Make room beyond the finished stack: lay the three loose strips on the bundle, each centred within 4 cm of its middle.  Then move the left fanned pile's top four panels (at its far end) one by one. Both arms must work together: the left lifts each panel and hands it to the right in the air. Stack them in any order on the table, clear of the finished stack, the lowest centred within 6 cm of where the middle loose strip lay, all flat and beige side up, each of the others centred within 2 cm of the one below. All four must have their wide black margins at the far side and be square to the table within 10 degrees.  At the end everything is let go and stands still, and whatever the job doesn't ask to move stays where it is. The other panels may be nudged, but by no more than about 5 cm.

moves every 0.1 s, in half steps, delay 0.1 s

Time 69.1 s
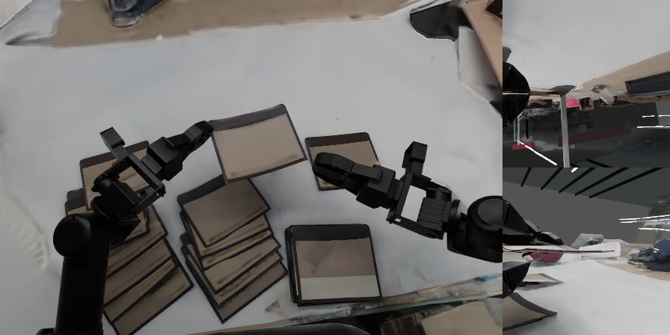C563 R532639325412504547505600502029e635591242 L477640348565514574519402501002e422654225

R491502507
R491500509
R489500509
R491500507
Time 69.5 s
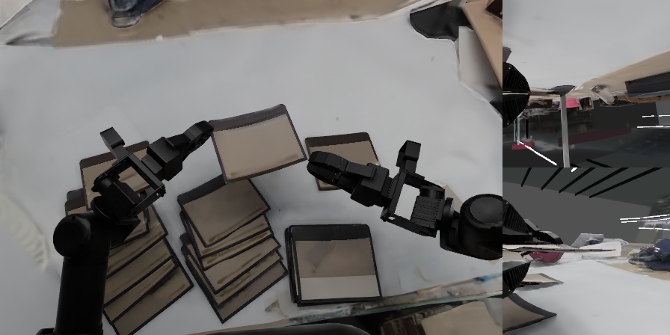C563 R530639326412504547505600501029e634592243 L477640348565514574519402501002e422654225

R493500507
R493500507
R493498507
R494498505
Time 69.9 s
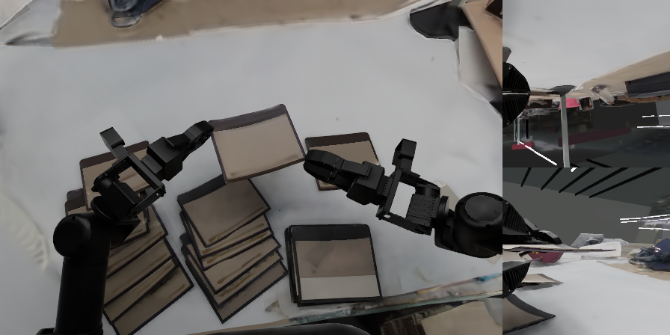C563 R528639327412504547505600501029e634593245 L477640348565514574519402501002e422654225

R493500507
R496500506
R496498506
R496498506
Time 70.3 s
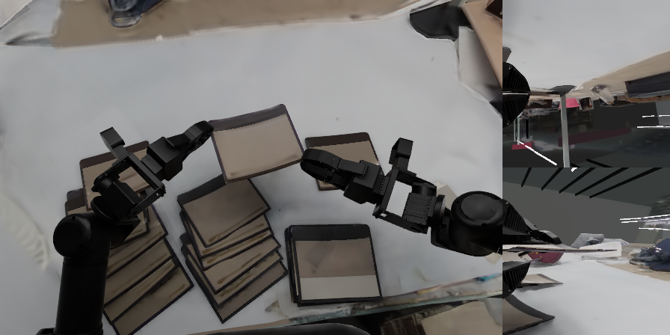C563 R527639327412504547505600501029e633594246 L477640348565514574519402501002e422654225

R494498505
R494500505
R493500507
R495500508
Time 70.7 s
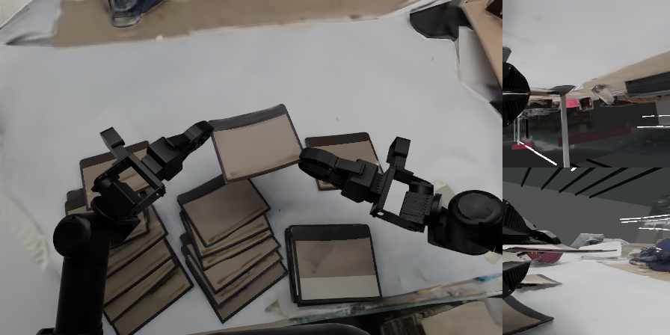C563 R526639328412504547505600501029e633595247 L477640348565514574519402501002e422654225

R498498506502500500471
R498498504502500500471
R500498502502500500479
R502498500
